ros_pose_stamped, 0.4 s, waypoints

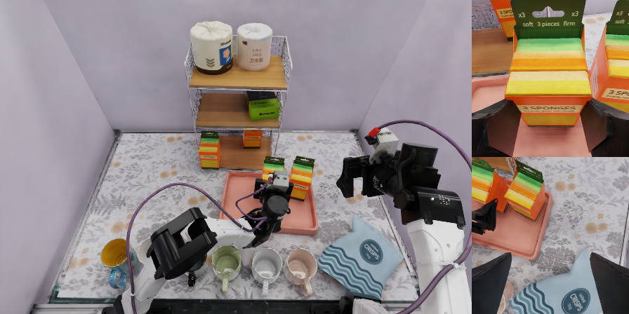R 293 -313 294, 79 17 -58, 20 -98 -1, 90. L 397 -111 121, 99 -13 -7, -13 -99 -3, 65. Camera -97 12 862, 64 0 -77, 0 -100 0
right_pose: {position: {x: 0.2935, y: -0.3128, z: 0.2942}, orientation: {x: -0.886, y: -0.087, z: -0.453, w: 0.049}}
right_gripper: {position: 0.0904}
left_pose: {position: {x: 0.3967, y: -0.1113, z: 0.1211}, orientation: {x: 0.729, y: -0.059, z: 0.681, w: 0.033}}
left_gripper: {position: 0.0647}

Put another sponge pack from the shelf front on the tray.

right_pose: {position: {x: 0.2934, y: -0.3128, z: 0.2944}, orientation: {x: -0.886, y: -0.087, z: -0.454, w: 0.049}}
left_pose: {position: {x: 0.3918, y: -0.1092, z: 0.1042}, orientation: {x: 0.728, y: -0.058, z: 0.682, w: 0.040}}
left_gripper: {position: 0.0235}
